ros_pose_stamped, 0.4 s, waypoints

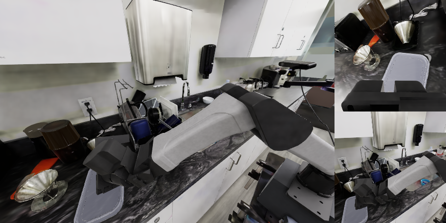R 373 549 245, 74 43 -52, 21 -88 -43, 0. Camera 84 463 620, 75 -47 -47, -53 -84 -1
pose: {position: {x: 0.3732, y: 0.5485, z: 0.2448}, orientation: {x: -0.871, y: -0.001, z: -0.425, w: 0.248}}
gripper: {position: 0.0000}

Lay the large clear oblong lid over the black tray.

pose: {position: {x: 0.3804, y: 0.5433, z: 0.2360}, orientation: {x: -0.873, y: -0.005, z: -0.423, w: 0.242}}
gripper: {position: 0.0009}
